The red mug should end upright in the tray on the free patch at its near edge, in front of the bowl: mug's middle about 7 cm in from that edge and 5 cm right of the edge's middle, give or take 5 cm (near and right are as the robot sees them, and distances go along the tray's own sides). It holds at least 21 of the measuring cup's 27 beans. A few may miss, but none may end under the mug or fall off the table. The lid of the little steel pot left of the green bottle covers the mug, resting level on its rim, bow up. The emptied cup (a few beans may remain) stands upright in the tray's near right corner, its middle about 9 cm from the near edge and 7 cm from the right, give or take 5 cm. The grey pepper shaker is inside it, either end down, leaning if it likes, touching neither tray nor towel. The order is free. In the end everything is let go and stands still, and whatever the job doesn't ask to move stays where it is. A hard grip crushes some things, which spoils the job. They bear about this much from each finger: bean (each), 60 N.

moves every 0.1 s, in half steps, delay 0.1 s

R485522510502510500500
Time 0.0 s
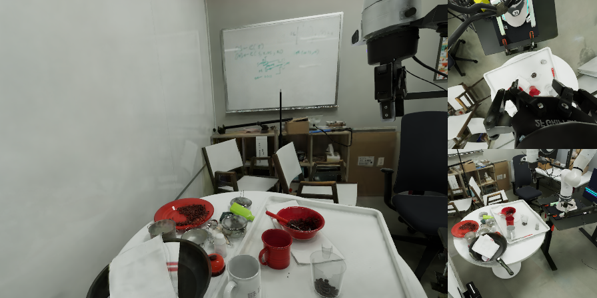C514 R585520359509599491426501433082e676440296

R467544520502520500500
R439582536504538501492
R415612549504550501492
R400634557504558499489
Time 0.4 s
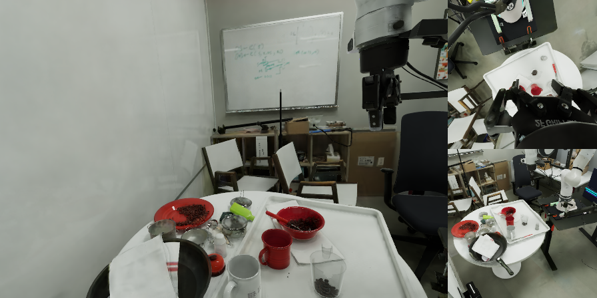C514 R579528362506600493418501443074e671439300

R393642562502564498495
R391644564502566498491
R388640566502566500495
R384636569502566500491
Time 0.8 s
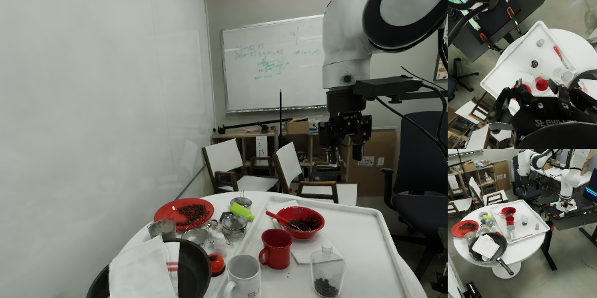C514 R565549371504600495404503471063e654438311

R382634571502566500494
R381636573504566501490
R381638577506566499494
R381642577506566499491
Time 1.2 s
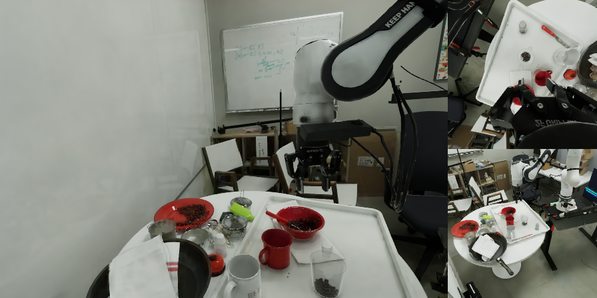C514 R550569379501600495400501504052e635444326

R379642575506564499495
R379640573506564499492
R381638575506562499495
R400616565506552497494
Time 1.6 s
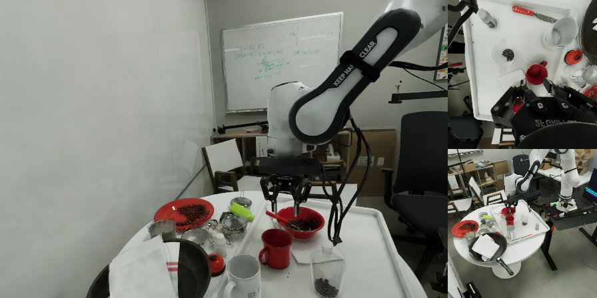C514 R535589387500600497407501536042e619455339

R418592558508540497500
R444556543506524499500
R464526531506514499500
R479506523506508499500
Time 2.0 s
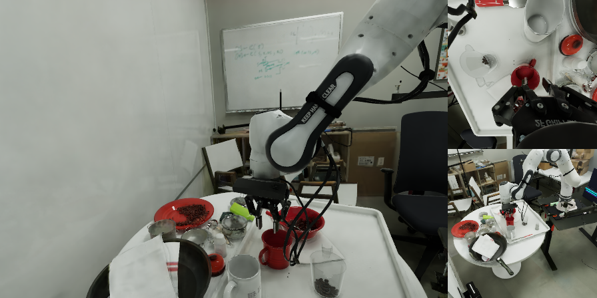C514 R527601392500600498414501550040e608465344

R487496519506504499500
R492496515
R494498511
R497500510
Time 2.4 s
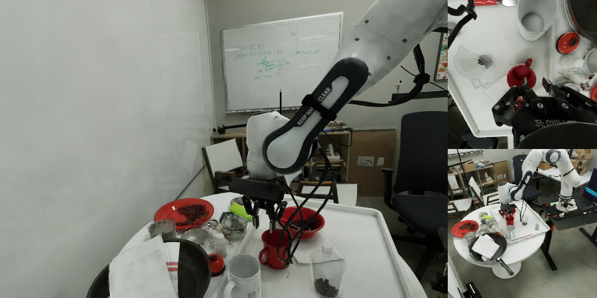C514 R525601394500600499414500552040e607467344

R497502506
hold
hold
hold
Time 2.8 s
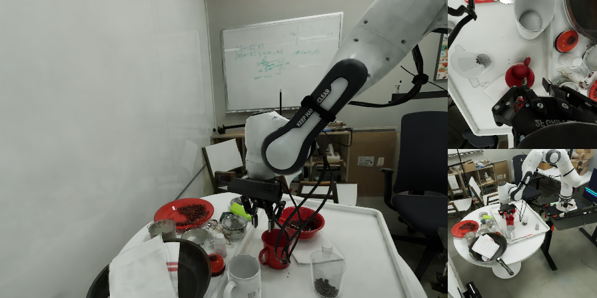C514 R525601395500600501415500552040e606467344

hold
hold
R502498498
R502498498
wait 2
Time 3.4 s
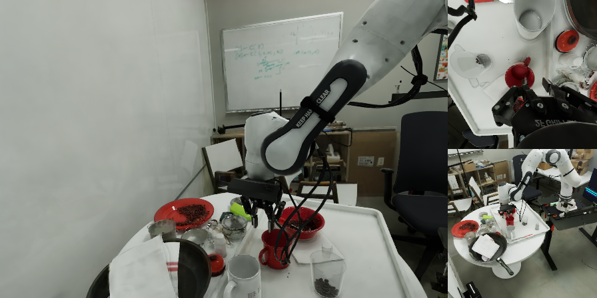C514 R525601395501600500415500552040e606468344

R505524505
R507550511
R507566511
R500572512
R492560511
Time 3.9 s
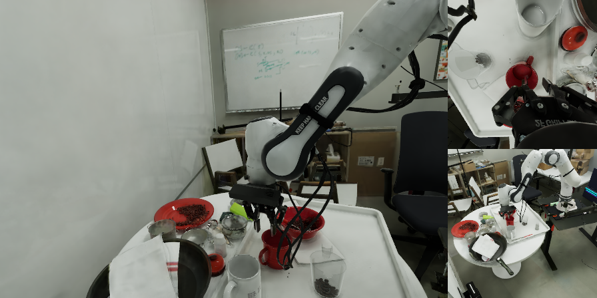C514 R527606395503600500415503552040e605470345

R489546509
R489526509501498506500
R489510509501498506500
R491502509501498506492
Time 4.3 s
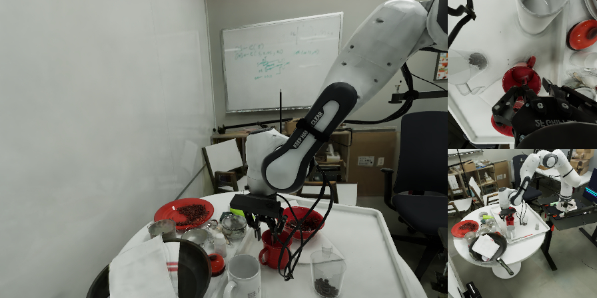C514 R527613395503600499415503553040e602474347

R491500509501498506492
R493500507501498506490
R495500505
R495500505501498504493
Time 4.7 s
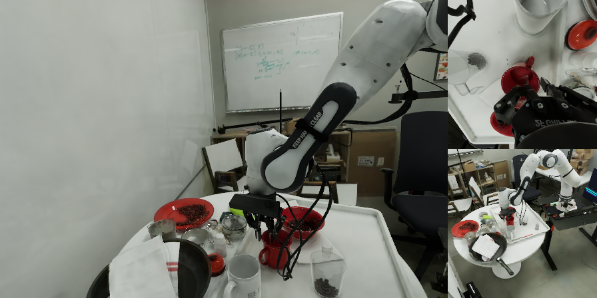C514 R526613396502600500415502553027e602474347

R497500504
R500500502499498504473
R500500502500498502476
R502502498498500502478
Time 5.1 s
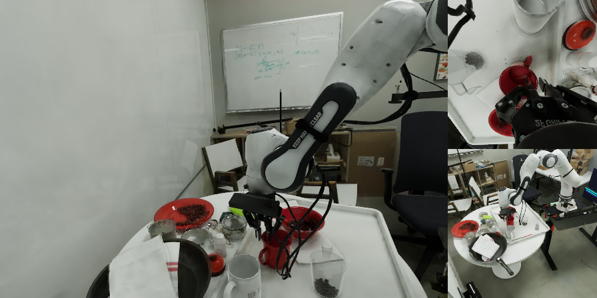C514 R525612397501600501415501552017e602474347

R501500494498500502487
R501502492498500500491
R503504492498500500492
R503504492498500500492
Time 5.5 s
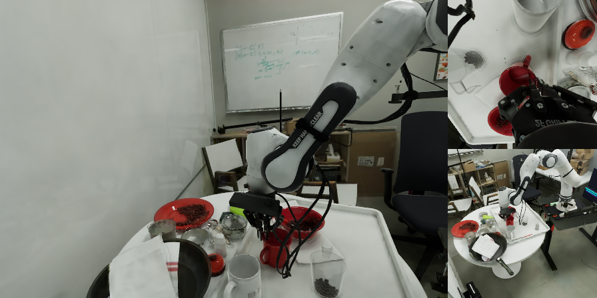C514 R525612397501600501414500552008e603474347

R503504494
R503502494
R503502494
R503502494
R503502494
R503502494
R503502494
R503502494
R503474494
R503444494
R511390493
R519338496
R563318496500498498492
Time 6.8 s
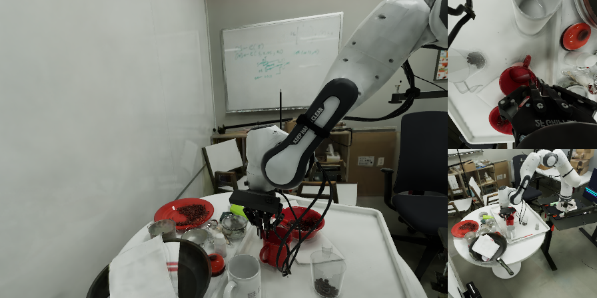C514 R525608397500600500414500552008e605471346

R606320492500496498492
R657368489500494498492
R690412485498492498492
R706448481498490498492
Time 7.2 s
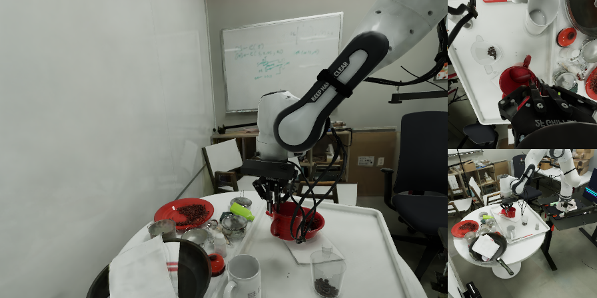C514 R537588397500600500413500550008e617457340

R706464483502490500492
R702472485504490501492
R696472484504492503492
R678502483504492503492
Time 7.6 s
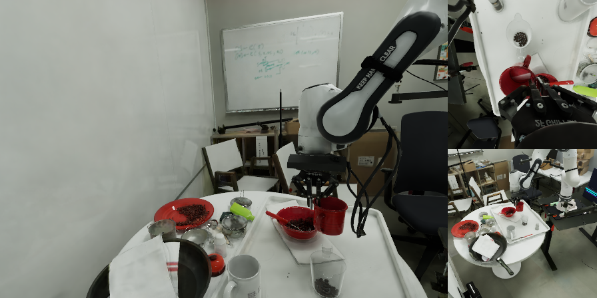C514 R567587395502600498411503545008e631447335

R661534487503492504492
R612582491503494504492
R567618497
R528614504
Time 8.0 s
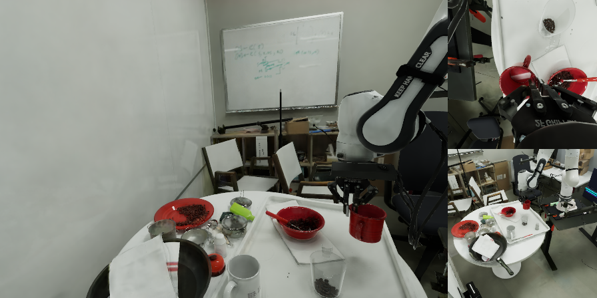C514 R590595392501600499409501542008e638444334

R502604512
R489566519
R483532524
R480504528
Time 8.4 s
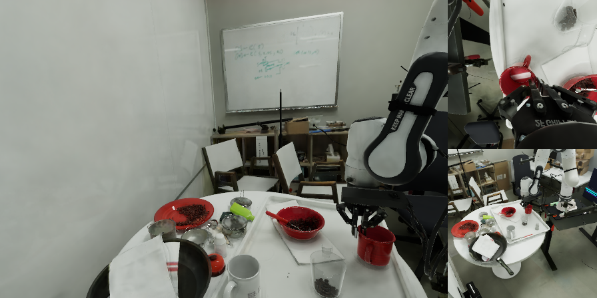C514 R595610390501600499409502541008e631450342

R480490530
R482486528
R485488524
R487490519
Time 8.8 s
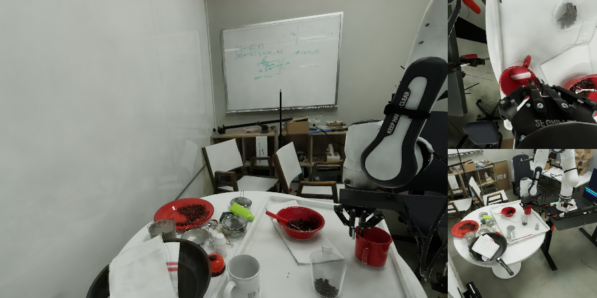C514 R593611392501600499409501541008e629451343

R495494509
hold
hold
R503500496
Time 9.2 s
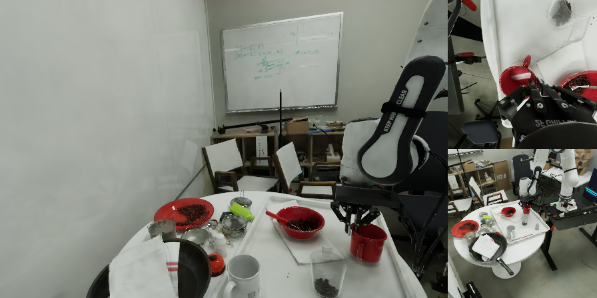C514 R592610394500600500409500541008e630451343

hold
hold
hold
hold
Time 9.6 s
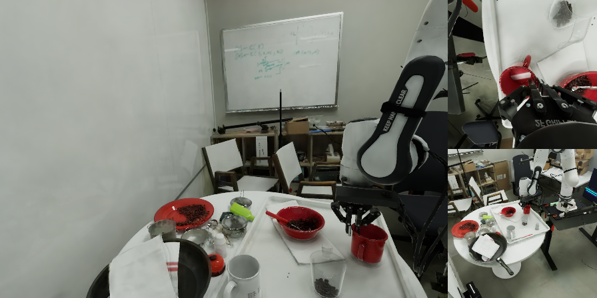C514 R592610393500600500409500541008e630451344

R497508504
R495516507
R495520505
R495524505
R497520504
R496514503
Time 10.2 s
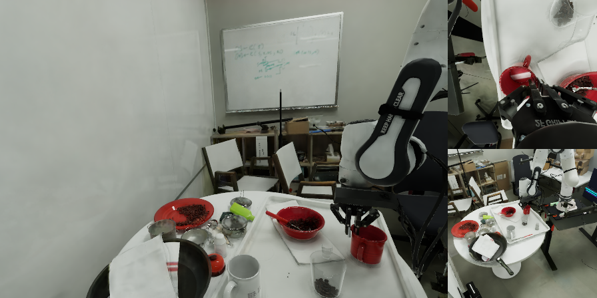C514 R592611394501600499409501541008e629452344

R495510505
R495506505
R496506503502500500528
R496506503502500500528
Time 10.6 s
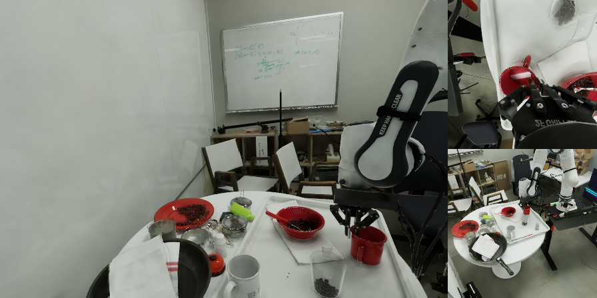C514 R592612394501600499409501541008e628453345

R498504502502500500527
R498504502502500500519
R498480500502500500510
R498456500
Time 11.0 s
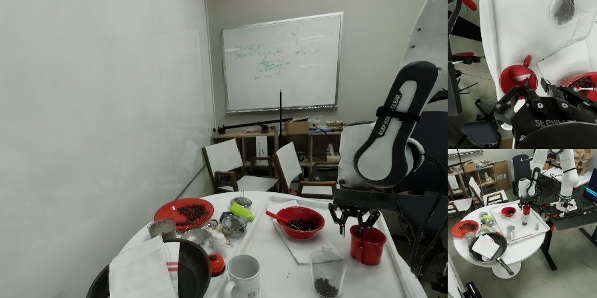C514 R592612394501600499409501541035e628453345

R483430492489500507500
R470408480476500511500
R450418469459500519510
R438436464446500523510
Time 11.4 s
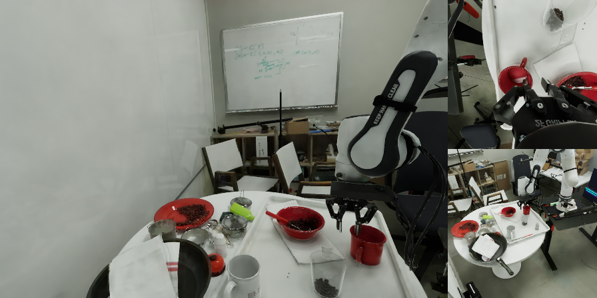C514 R588606393497600493409500542036e631451344

R430462462440498526512
R426480462438498528505
R428494468442498527508
R431502471444498525500
